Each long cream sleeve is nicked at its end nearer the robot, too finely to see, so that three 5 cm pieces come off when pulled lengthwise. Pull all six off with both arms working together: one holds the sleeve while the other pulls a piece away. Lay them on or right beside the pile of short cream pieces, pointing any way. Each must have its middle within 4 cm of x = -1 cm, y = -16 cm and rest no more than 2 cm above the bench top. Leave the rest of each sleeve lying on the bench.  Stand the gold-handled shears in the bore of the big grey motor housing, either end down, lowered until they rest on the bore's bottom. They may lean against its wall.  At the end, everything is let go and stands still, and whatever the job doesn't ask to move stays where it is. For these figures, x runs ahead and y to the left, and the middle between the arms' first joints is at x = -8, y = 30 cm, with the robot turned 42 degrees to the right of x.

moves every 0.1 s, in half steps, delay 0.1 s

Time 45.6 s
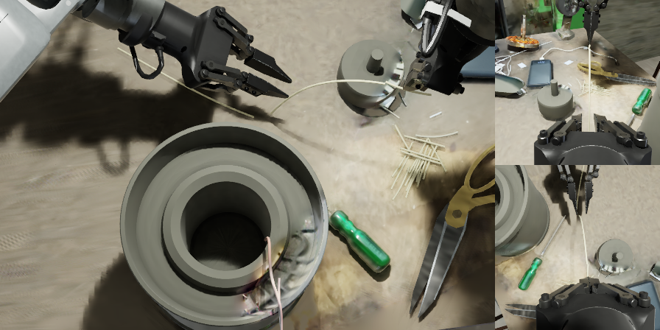C573 R541680329483599504528501596001e587551259 L512697335582553479478495403020e408641274

L520514492
L512510494500500500480
L507506495500500500480
L503502497500500500489
hold
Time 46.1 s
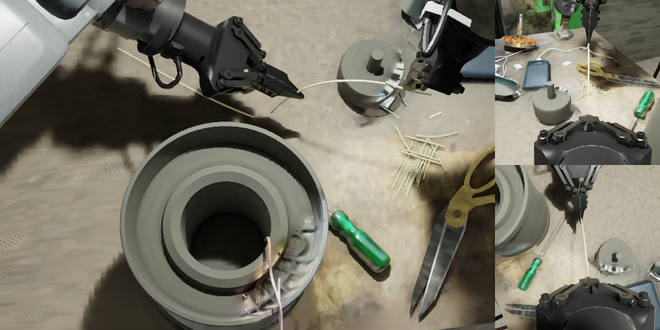C573 R541680329483599504528501596001e587551259 L515699334582553478477495403001e410642275

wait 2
R509500498
R518500494
R535514492
R548528488499502496500 L498504502
R540564489497502493500
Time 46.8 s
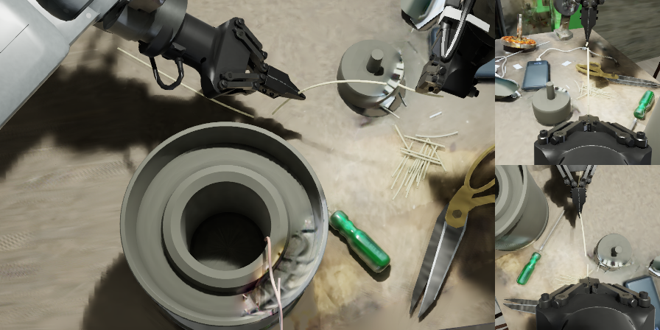C573 R546681328484599504528500596001e589552259 L516699334582553478477495403001e409642275

R529590488498500491500
R525608481494500490500
R522606483492500490500e505540579
R516594485494500492500e508544572
R507582487
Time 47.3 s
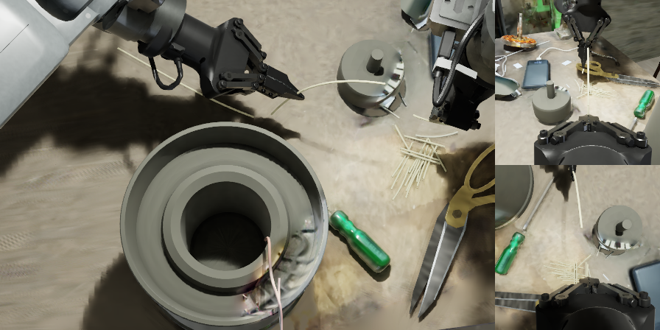C573 R553702328491600504528499596001e589557271 L515699334582553478478495403001e409643275

R503560488
R501546488
R499524494
R499510494
hold
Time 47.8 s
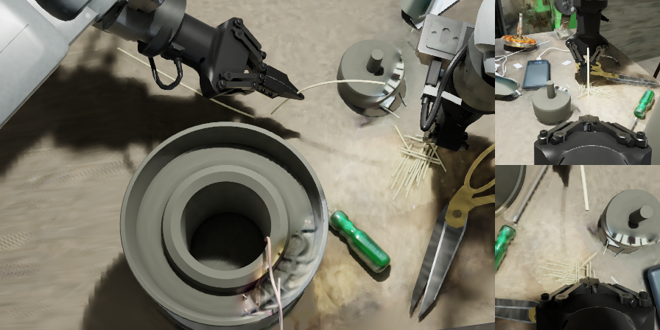C573 R553714327492600502528500596001e590563280 L515699334582553478478495403001e409643275

hold
R500500498500500500514
R500498498500500500512
R496458499500498500509
R490420500
R475404513503498497508
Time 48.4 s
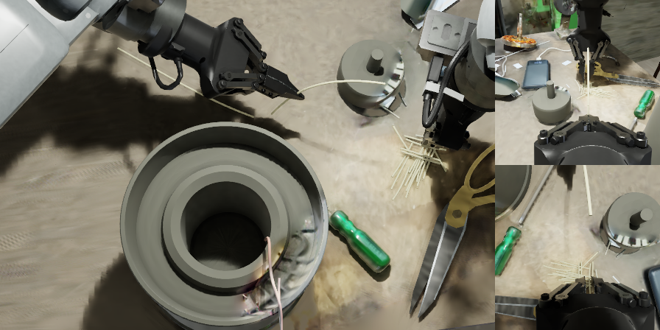C573 R553709326491600501528502596012e589561277 L515699334582553478478495403001e409643275

R460408515501496496508
R450410519502492498506
R448412521502494498500
R457428519503496497500e441468470
R465444517503496497500e440472474
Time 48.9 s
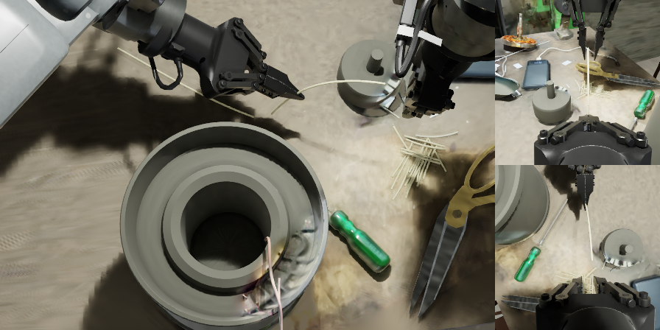C573 R542687328492600500524502597020e583553267 L515699334582553478478495403001e409643275

R488472509
R496490507
hold
hold
R480502506
R458506513500498500500
